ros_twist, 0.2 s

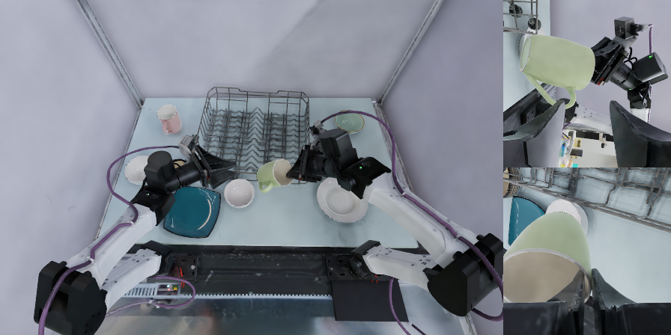R 248 -92 197, 51 55 -66, 16 -81 -56, 5. L 234 88 253, 52 -85 -13, 7 -12 99, 43. Camera -119 12 855, 51 2 -86, 1 -100 -2

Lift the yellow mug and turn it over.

right_twist: {linear: {x: 0.088, y: 0.020, z: 0.028}, angular: {x: 0.60, y: -0.35, z: 0.16}}
right_gripper: {position: 0.000}
left_twist: {linear: {x: 0.003, y: -0.052, z: 0.018}, angular: {x: -0.34, y: 0.07, z: -0.22}}
left_gripper: {position: 0.042}
